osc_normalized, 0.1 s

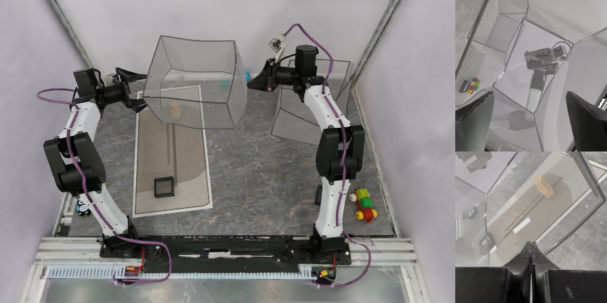R 502 -73 246, 28 94 -19, 75 -34 -56, 0. L 468 265 252, 58 -77 -24, 43 4 90, 78. Camera -167 -24 966, 49 2 -87, 3 -100 -1

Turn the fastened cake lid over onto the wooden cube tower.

[0.031, 0.048, -0.012, -0.006, -0.014, -0.019, 1.00, 0.036, 0.054, -0.009, 0.009, 0.026, 0.023, -0.83]
